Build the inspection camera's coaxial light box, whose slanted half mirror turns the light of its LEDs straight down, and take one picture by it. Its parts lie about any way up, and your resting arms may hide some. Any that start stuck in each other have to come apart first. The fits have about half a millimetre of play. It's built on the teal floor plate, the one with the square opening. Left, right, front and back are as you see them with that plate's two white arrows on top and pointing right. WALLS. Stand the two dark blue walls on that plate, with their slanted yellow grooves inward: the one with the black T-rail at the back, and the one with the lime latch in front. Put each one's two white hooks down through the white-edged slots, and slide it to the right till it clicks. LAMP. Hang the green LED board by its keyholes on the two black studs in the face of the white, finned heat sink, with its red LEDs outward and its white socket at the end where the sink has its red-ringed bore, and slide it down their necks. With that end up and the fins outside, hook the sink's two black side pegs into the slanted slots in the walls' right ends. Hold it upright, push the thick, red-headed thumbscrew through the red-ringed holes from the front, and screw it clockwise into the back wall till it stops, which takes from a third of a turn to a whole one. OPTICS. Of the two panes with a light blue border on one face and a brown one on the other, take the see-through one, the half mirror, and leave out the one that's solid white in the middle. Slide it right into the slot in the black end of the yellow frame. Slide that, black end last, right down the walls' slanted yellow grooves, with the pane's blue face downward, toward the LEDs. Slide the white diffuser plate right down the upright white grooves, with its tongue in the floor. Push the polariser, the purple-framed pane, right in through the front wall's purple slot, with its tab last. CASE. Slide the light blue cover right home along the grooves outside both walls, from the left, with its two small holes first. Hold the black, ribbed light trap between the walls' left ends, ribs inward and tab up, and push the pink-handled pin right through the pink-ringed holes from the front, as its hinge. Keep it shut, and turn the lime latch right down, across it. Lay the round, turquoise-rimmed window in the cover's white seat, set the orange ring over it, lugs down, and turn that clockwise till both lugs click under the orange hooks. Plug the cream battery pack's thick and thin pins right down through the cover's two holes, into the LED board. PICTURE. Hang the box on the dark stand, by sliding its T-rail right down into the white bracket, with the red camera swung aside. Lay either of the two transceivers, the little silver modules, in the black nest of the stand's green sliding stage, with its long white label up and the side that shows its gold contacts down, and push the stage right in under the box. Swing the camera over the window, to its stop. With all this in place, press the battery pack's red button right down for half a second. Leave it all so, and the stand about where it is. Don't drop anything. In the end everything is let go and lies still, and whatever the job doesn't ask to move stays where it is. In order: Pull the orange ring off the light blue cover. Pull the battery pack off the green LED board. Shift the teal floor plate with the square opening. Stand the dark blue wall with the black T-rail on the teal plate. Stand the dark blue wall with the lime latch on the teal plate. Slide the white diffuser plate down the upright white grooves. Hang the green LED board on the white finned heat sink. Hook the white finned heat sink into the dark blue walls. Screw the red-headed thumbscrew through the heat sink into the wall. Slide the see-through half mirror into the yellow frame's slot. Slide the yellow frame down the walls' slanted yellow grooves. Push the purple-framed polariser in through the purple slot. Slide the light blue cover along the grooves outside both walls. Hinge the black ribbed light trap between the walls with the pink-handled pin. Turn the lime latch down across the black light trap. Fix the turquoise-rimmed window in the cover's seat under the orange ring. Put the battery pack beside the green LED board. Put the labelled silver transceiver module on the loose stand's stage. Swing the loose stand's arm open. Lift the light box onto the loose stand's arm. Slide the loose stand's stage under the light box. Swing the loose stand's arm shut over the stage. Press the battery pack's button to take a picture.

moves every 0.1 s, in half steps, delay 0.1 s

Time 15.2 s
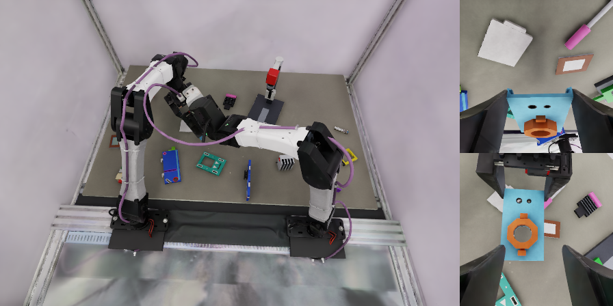C561 R478675384464550579579472554068 L465699406519598508582480554073

R502506500 L512434507514498493490
R502506498 L508452506510498496490
R502504498 L504478502
L500504496
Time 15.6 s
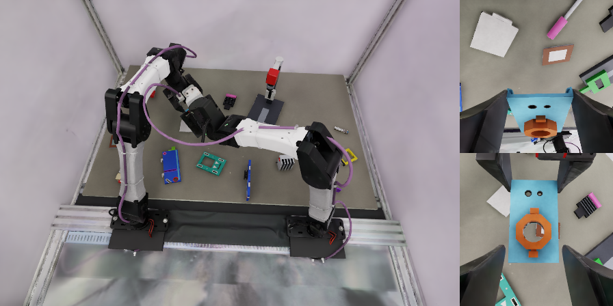C561 R478676385464550579579472554068 L467689408523596517580472553073

L498518496
L498518498
L498518500
L498516500
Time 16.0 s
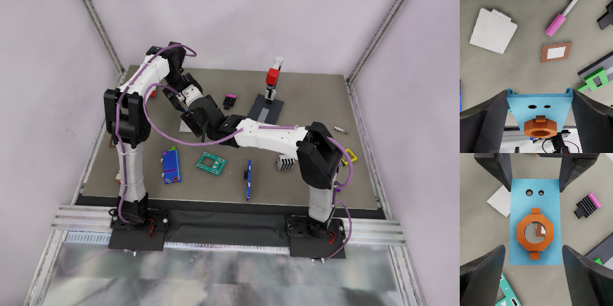C561 R478676385464550579579472554068 L467689407522596516580473553073

L498516500
L498516500
L498516500
L498516500
L498514500
L498510500
L498504500
hold
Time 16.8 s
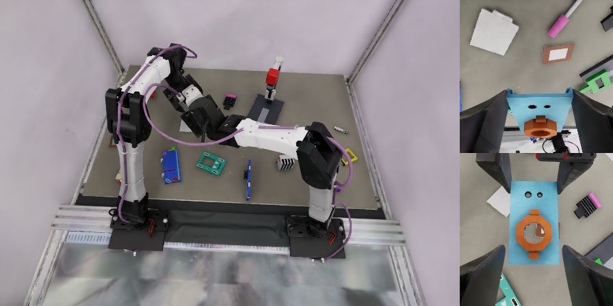C561 R478676385464550579579472554068 L467691407522597514580474554073

hold
R496512510500498502500
R493520520502498504500
R489526529502496506500
R489526527504496506500
R493528526
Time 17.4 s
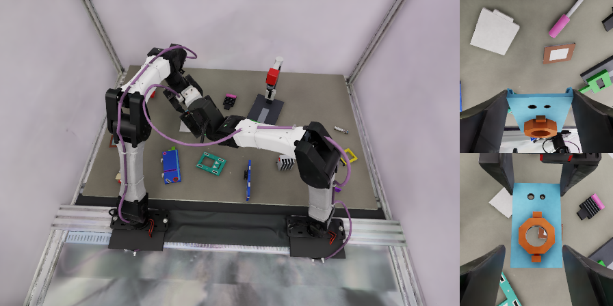C561 R476678385462550578579474555068 L467691407522597514580474554073

R497522526
R497522526
R499524526
R499524524
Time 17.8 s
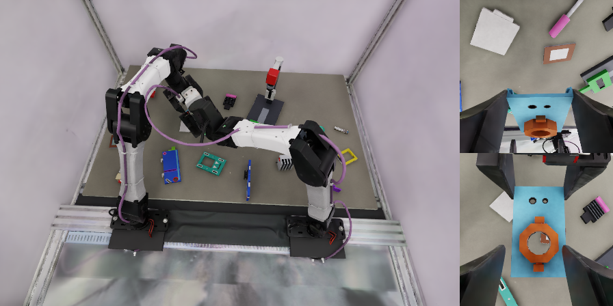C561 R475681387462549578579474555068 L467691407522597514580474554073

R499522524
R499516522
R501510520
R501506516
